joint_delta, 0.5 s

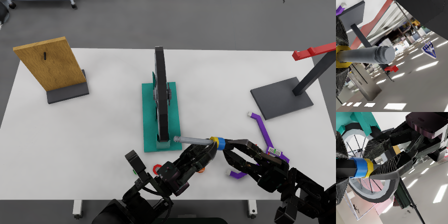R joints 10 -39 3 -84 33 -64 0, 375 -157 174, 53 85 7, 36 -30 88, 28. L joints 11 20 -35 -112 59 3 -12, 377 -106 190, 65 -75 11, -50 -32 80, 33. Camera 154 26 861, 43 -2 -90, 1 -100 3

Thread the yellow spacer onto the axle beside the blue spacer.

R500500500500500500500472 L501501501503501497494517
